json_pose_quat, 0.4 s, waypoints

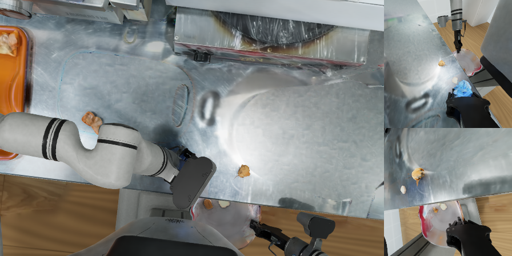R 10 -232 -62, 9 49 -87, -15 -86 -49, 4. L 163 -15 72, -18 -36 -92, -89 46 0, 37. Camera 278 15 808, -2 -4 -100, 12 -99 4
{"right": {"position": [0.010, -0.232, -0.062], "rotation": [0.254, -0.963, 0.086, -0.023], "gripper": 0.004}, "left": {"position": [0.163, -0.015, 0.072], "rotation": [0.175, 0.508, -0.836, 0.107], "gripper": 0.037}}

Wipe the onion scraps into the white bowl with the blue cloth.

{"right": {"position": [0.010, -0.233, -0.062], "rotation": [0.253, -0.963, 0.086, -0.022], "gripper": 0.000}, "left": {"position": [0.169, -0.004, 0.073], "rotation": [0.173, 0.529, -0.824, 0.111], "gripper": 0.000}}
